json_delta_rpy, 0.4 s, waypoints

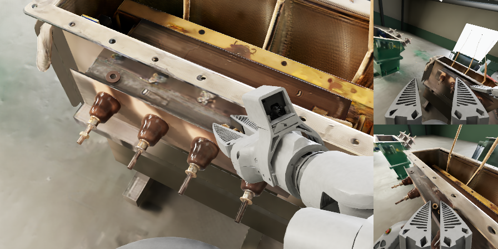R 569 -77 835, 60 38 -71, 54 -84 1, 26. L 353 263 976, 93 0 -37, 13 -94 32, 119. Camera 246 -39 1433, 47 5 -88, 10 -100 0

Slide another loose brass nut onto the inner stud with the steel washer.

{"right": {"position": {"x": 0.4, "y": 0.2, "z": -1.2}, "rotation": {"roll": 0.6, "pitch": 0.1, "yaw": 0.1}, "grip": 0.16}}
